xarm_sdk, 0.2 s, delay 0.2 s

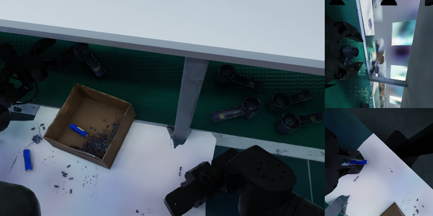R 218 -246 28, -15 13 -98, 74 67 -2, 18. L 633 251 129, 93 -32 -18, -33 -94 0, 82. Camera 120 -183 770, 45 8 -89, 17 -99 0
right.set_servo_cartesian([217.7, -246.1, 27.9, -179.0, -11.4, 131.9])
right.set_gripper_position(145)
left.set_servo_cartesian([632.9, 251.0, 128.8, 179.0, -79.7, -18.1])
left.set_gripper_position(649)

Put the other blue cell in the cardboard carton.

right.set_servo_cartesian([259.0, -153.9, 78.9, -181.1, -10.4, 128.8])
right.set_gripper_position(0)
left.set_servo_cartesian([632.9, 251.0, 128.6, 179.2, -79.8, -18.3])
left.set_gripper_position(647)
